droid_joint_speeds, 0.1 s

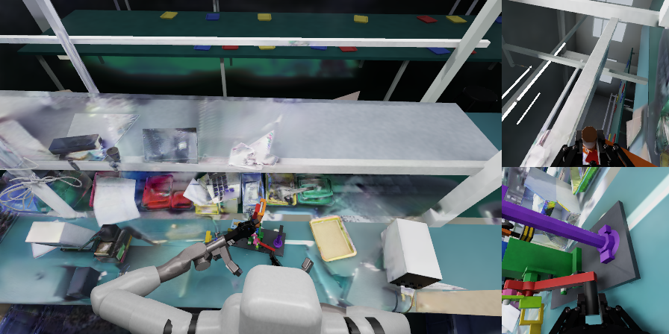R joints 10 47 -81 -113 92 -48 -18, 335 -51 34, 86 40 -33, -10 -50 -86, 16. L joints -47 68 83 -119 25 -14 35, 367 32 327, 41 -87 28, -7 -34 -94, 16. Camera -52 57 1192, 63 0 -77, 2 -100 1

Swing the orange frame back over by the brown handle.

[0.00, 0.00, 0.00, 0.00, 0.00, 0.00, 0.00, 1.00, 0.44, -0.54, -0.24, 0.05, 0.26, 0.41, -0.21, 1.00]
